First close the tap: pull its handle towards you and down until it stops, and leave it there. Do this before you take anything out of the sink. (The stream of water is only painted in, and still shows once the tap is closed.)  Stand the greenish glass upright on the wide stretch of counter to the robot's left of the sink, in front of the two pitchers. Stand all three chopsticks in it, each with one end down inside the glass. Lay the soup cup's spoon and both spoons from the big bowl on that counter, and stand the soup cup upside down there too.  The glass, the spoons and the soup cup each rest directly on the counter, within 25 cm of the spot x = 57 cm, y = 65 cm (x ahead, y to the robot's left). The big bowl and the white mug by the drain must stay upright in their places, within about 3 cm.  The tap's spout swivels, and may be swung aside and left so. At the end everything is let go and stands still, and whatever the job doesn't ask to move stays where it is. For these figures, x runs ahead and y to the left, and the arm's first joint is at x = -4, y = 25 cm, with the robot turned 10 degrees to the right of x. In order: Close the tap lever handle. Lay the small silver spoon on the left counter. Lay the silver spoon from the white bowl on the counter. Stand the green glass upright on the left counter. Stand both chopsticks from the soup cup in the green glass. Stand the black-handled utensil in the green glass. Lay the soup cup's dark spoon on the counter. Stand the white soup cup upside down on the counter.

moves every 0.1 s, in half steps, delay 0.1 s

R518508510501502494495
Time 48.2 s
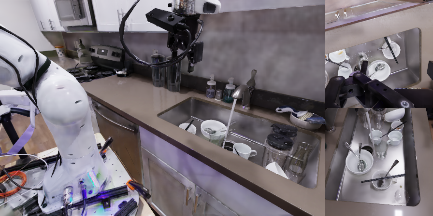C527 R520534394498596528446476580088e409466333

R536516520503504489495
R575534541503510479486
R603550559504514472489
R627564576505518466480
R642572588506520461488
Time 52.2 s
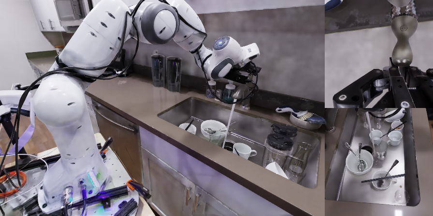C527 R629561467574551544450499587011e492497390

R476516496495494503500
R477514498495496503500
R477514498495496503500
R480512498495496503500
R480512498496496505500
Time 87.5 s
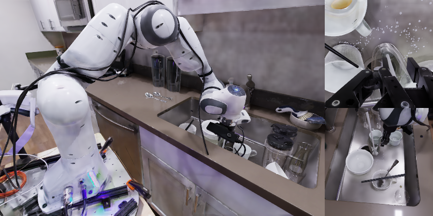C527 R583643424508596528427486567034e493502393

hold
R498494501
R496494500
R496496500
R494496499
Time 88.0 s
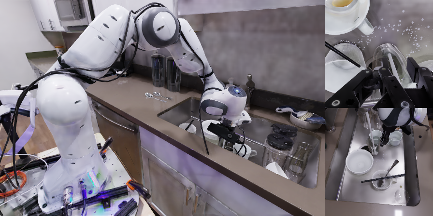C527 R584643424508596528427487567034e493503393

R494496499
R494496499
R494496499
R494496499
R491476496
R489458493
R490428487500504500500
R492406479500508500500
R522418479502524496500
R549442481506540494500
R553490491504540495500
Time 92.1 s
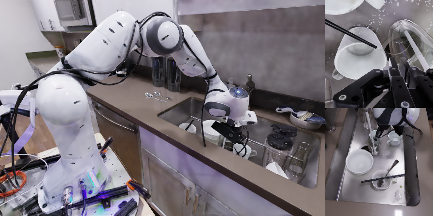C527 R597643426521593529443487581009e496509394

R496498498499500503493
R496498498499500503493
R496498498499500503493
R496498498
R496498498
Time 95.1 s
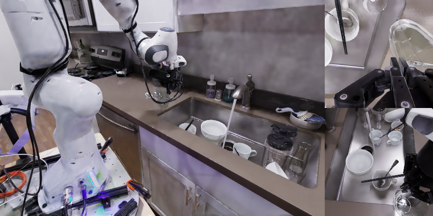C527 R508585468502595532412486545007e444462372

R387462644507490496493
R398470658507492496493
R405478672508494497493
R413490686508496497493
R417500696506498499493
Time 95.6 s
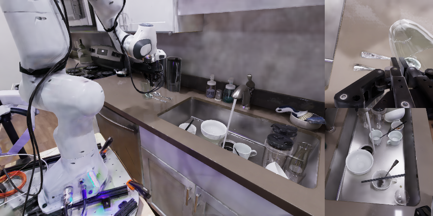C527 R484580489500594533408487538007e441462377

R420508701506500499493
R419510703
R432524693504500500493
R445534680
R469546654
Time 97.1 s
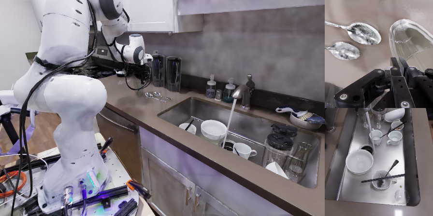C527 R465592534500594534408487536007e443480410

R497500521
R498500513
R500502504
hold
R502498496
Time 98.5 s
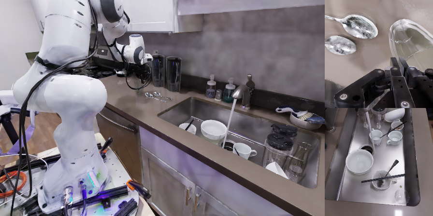C527 R465592538501594535408487536008e443482412

R498498497501498502529
R497500495500498500519
R499506494500498500511
R497508492
R497508492
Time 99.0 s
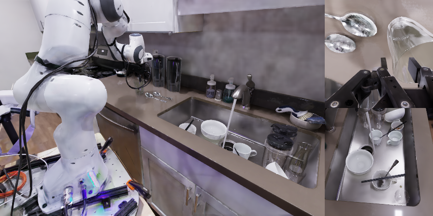C527 R465591538501593536408487536038e443482412

R499506494
hold
hold
hold
hold
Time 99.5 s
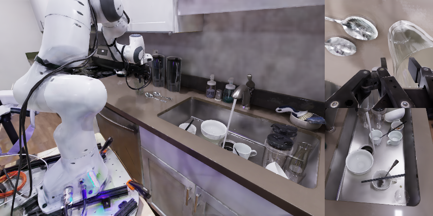C527 R465592537500594535408487536038e443482411

hold
R501476497
R500456493
R511430465498500501500
R521410435496502500500
R542440386490502499500
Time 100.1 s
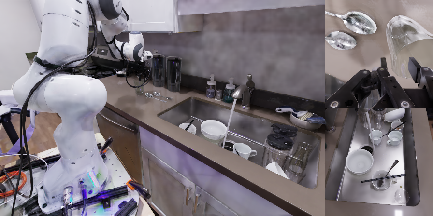C527 R465586537501593537408487536038e443479408

R561476349487504498500
R573514322485506498500
R579536312485506498500
R582542317486506497500
R583542323488506496500
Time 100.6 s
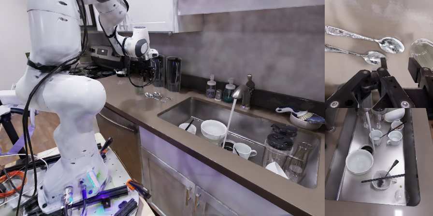C527 R477584512502595530408490539038e443469394

R588546335489506497500
R594552345487506498500
R606562363486506500500
R615572379484506501500
R626586403482506502500
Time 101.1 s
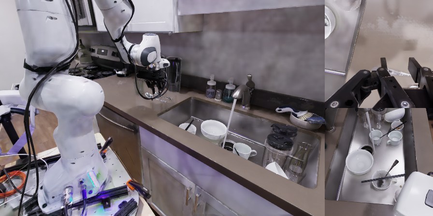C527 R494595481504598520410495543038e446466385

R634598424480506503500
R643616449480506505500
R649628471476506508500
R655634491475506509500
R655636503473506510500
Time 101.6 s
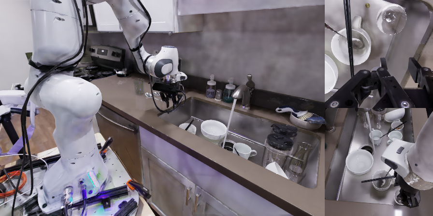C527 R516611464502600509412497547038e456471391

R639624512478504509500
R623608515479504508500
R598584517484502505500
R576562516486502504500
R553540517490500504500
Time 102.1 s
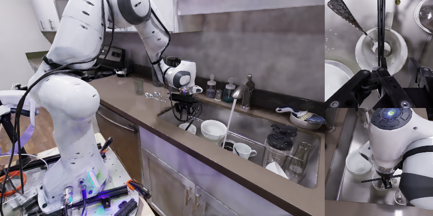C527 R535629462497600498413499550038e470487404

R537524514492500503500
R528514511
R523510507
R521508503
R520510502
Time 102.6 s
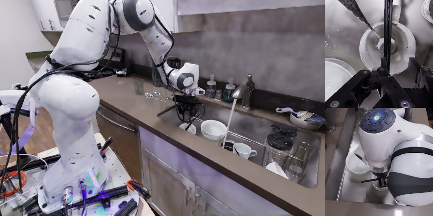C527 R539632463496600497414498550038e473491406

R519510504
R515508505
R510504505
R506500501
R502498499
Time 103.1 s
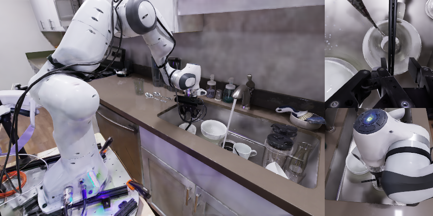C527 R541634464496600495414499550038e474494408

R499496498
R498496497
R498496497
R498496497
R498496497
R496496498
R496496498
R496496498
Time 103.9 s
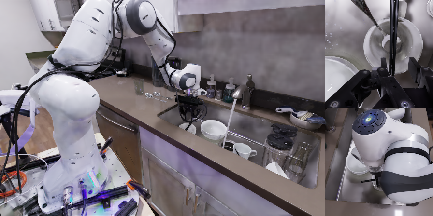C527 R542634464496600495413499550038e474494408

R497512499
R498528504
R497540502
R498550504
R500556504
R504556510
R504554510504502495500
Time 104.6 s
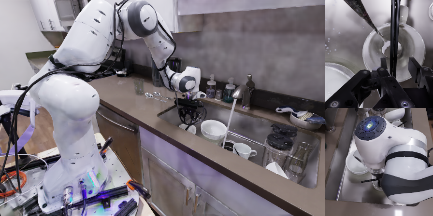C527 R540639462495600493413499550038e475496409

R504552510507502496500
R504540514507502496500
R504528514505502497500
R502518515506502499500
R505512516506502499500
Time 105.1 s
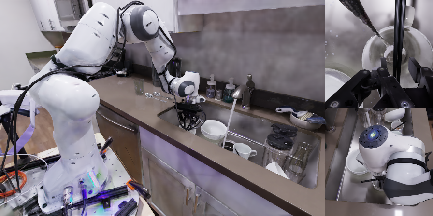C527 R540644461496600492413500550038e476499411

R505512516506502499500
R505512516506502499500
R504512514
R502512511
R503508505
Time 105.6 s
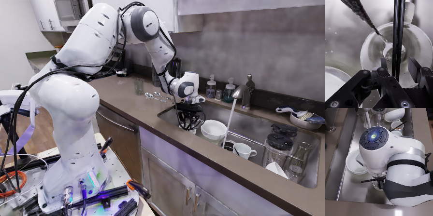C527 R540645462497600494413501549038e476500411

R502504503
hold
hold
hold
hold
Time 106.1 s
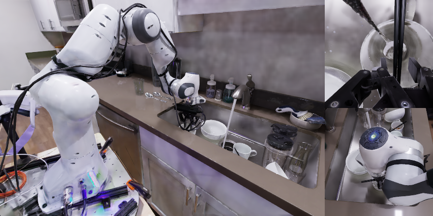C527 R541646463497600495414500551038e477501411

hold
hold
hold
R499498498500498500462
R499498498500498500462
R499498498500498500465
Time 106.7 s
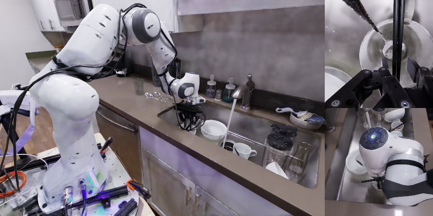C527 R541646463497600495414500551030e477501411

R499498498500500500475
R499498498500500500485
R499498498500500500488
R499498498500500500488
R499498498500500500488
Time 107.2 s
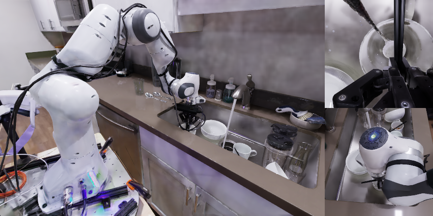C527 R541646463497600495414500550011e477500411

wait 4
R499476498
R499452498
R498414501
R494382499
R486356497498498501490
R475344494497496499490
R451344497499488498490
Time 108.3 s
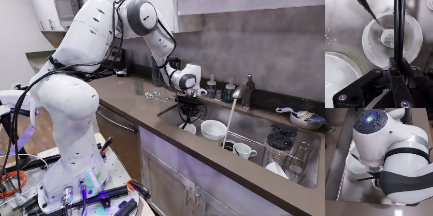C527 R542631467497600498414498551011e473493407

R431348498502480496490
R398362502508468495490
R369374506515460493490
R342392511518450491490
R327404518525444487490
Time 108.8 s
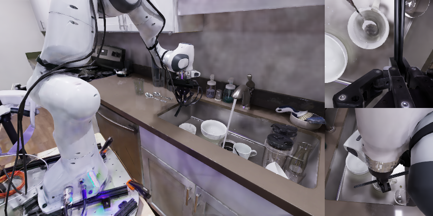C527 R529606472498600506407496537011e462477396

R321414522529442486490
R317418524532442487490
R323414530536446489490
R330408537537448491490
R346398551542454492490
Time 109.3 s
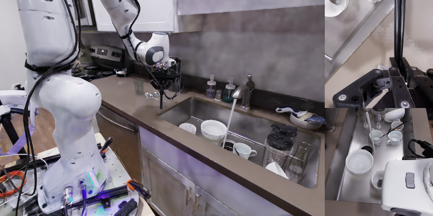C527 R496591482498597525400498501011e447465382

R357390565545458493490
R376384584548466498490
R390380596550472502490
R412378612551482506490
R431376623553488509490
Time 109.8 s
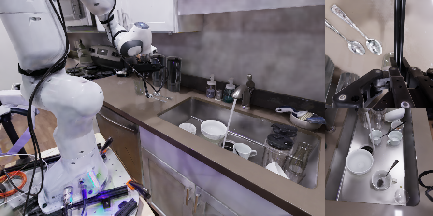C527 R470572496489585551403501477011e437461372

R452388619547494511490
R470404611541498512490
R485430589530500510490
R493452575521502508490
R497476556512500504490
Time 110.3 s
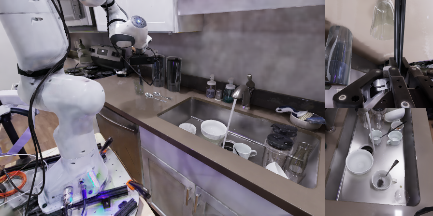C527 R462553513482567571403500475011e435461372

R498490542507500503490
R498496532
R497498525
R498496523
R497496521
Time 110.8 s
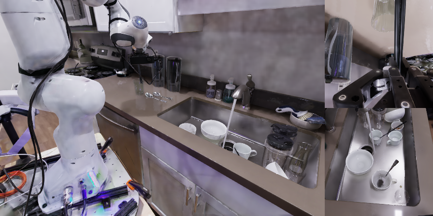C527 R462552516481565574403499476011e436461374

R497498518
R500500514
R501502509
hold
hold
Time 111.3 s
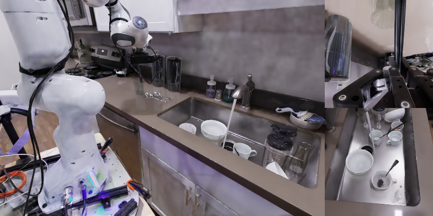C527 R461551519480564574403499475011e436462376

hold
R500498496
R500498496
R500498496
R500498496
R500498496
R500498496
R500498496
R496494517503500501490
R493492535508500502490
R487488567515500505490
R485490594520502506490
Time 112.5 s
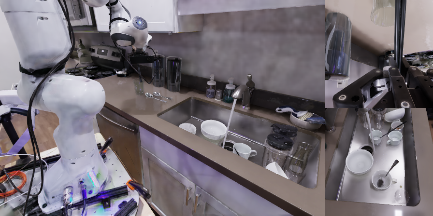C527 R461550521480562576403499475011e437462377

R485494616521502508490
R487500626523502507490
R490502631523502507490
R494502634523502507490
R494516626521502508490
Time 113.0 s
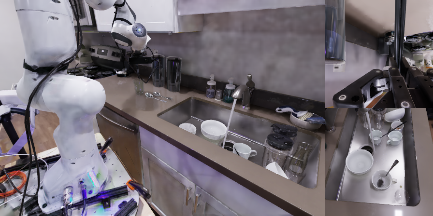C527 R456547537477549584403497475011e439466388

R494530619520502506490
R497556589515502505490
R501574563509500504490
R504586540506498501490
R507588526
